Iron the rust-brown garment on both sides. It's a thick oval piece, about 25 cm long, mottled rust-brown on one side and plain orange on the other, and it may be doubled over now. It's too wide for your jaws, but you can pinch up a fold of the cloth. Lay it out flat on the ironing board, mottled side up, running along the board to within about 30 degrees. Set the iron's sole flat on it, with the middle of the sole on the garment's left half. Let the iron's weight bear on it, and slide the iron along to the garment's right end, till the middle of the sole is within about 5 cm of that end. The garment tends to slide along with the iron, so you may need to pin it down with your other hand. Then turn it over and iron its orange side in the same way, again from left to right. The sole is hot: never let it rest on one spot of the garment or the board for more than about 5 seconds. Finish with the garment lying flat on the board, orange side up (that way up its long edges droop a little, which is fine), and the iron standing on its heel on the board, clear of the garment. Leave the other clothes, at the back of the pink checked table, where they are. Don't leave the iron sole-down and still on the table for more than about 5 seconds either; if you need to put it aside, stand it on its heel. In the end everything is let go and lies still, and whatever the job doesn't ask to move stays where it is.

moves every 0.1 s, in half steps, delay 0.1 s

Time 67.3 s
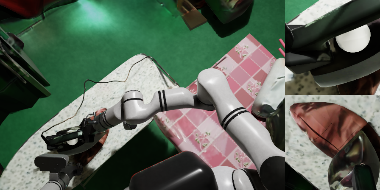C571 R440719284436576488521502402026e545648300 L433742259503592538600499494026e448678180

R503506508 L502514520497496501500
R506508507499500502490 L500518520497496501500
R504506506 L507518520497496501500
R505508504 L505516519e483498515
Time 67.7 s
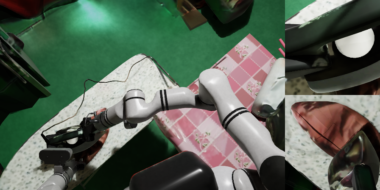C571 R440719285435575488521502402026e546649300 L433746263501594535600500498026e446679184

R504506506 L506516518498498499500e476496511
R505506504501500503490 L498514514497498501500
R503506503 L499508513
R503506503 L502510512
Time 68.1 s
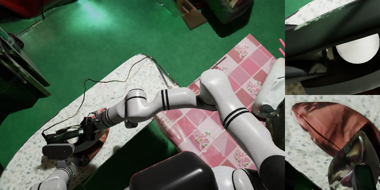C571 R441720286434574488521503402026e547649300 L434749266500594534600500500026e443679187

R503504503 L501512509e484494502
R504504502 L501512507e480492500
R504506502499500502490 L496510505
R504506502 L498510506
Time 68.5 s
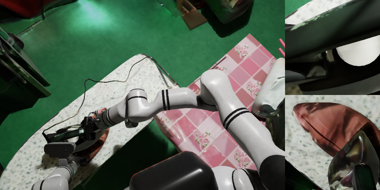C571 R441721286434574488521503402026e547650300 L434751267500594534600500500026e442678187

R504506502e502494505 L500508506
R504504502e500492504 L501508507
R502502505 L502508505
R501502507499500502490 L502508505e486494503
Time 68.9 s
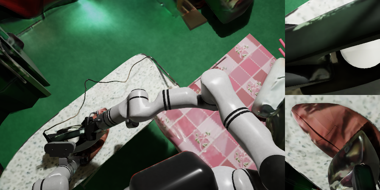C571 R441721286433573487521503402026e548650300 L434753268500594534600500500026e441678188

R503502503 L501510507e484494502
R501502503 L498506506
L499506502
L499508502
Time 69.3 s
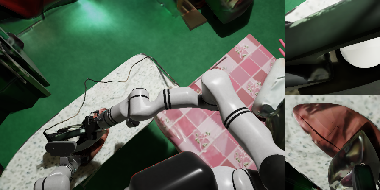C571 R441722287433573487522503402026e548650300 L434754269500594534600500500026e440678188

L500508500
L502508501
L502508501
L502506501e491496501
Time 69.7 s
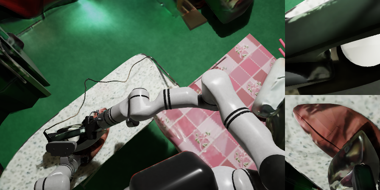C571 R441722287433573487522503402026e548650300 L434756269500594534600500500026e439678188

Le491496501
hold
hold
hold
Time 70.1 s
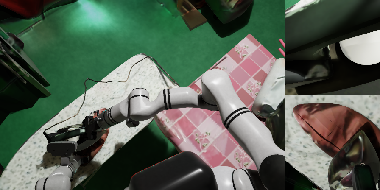C571 R441722287433573487521502402026e548650300 L434757268500594534600500500026e439677188

hold
hold
hold
hold
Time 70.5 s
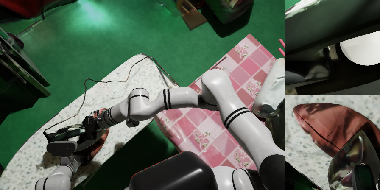C571 R441722287433573487521502402026e548650300 L434756269500594534600500500026e439677188

hold
L500502500
L500506500
L500504500
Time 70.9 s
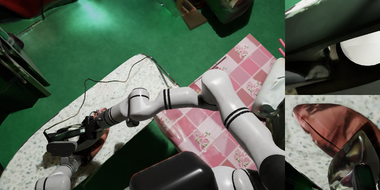C571 R441722287433573487521502402026e548650300 L434757269500594534600500500026e439677188

hold
hold
hold
hold
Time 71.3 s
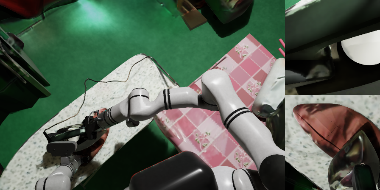C571 R441722287433573487521502402026e548650300 L434757269500594534600500500026e439677188

L502504501
L502506501
L500504500
hold
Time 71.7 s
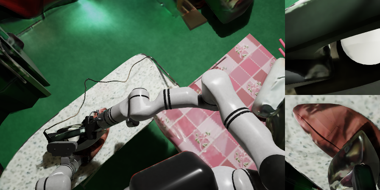C571 R441722287433573487521502402026e548650300 L434758269500594534600500500026e439677188

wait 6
L500504500
L500506500
L501506498
hold
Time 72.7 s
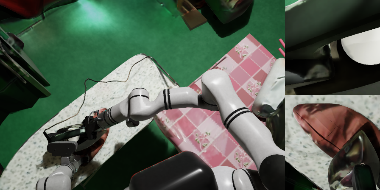C571 R441722287433573487521502402026e548650300 L434758269500594534600500500026e439677188

hold
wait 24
R504512502498500506490
R507522503495500511490
R509532504493502512490
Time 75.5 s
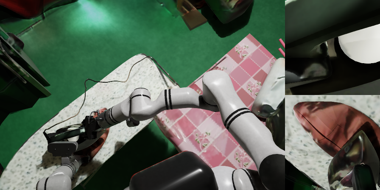C571 R441723288430570486522503402026e550653299 L434759269500594534600500500025e439678188

R511532500491502511490
R508530497492502510490
R503528497492502508490
R502520496496502505490
